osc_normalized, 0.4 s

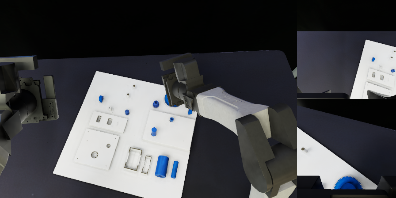R 447 -119 32, 65 19 -74, 28 -96 0, 30. L 337 251 219, 71 1 -70, -1 -100 -2, 73. Camera 2 10 820, 49 -5 -87, -9 -100 0

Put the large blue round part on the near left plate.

[0.011, 0.033, 0.266, 0.021, -0.030, 0.017, 1.00, 0.000, 0.000, 0.000, 0.000, 0.000, 0.000, -0.98]
